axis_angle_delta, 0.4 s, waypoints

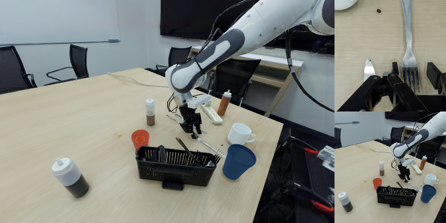R 552 84 25, -58 7 -81, 11 99 1, 46. Camera 409 534 465, 49 -66 -57, -78 -62 4

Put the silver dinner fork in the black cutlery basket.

position: -0.1 0.0 -1.2; rotation: 0.19 0.95 0.25 0.1; gripper: 4.6
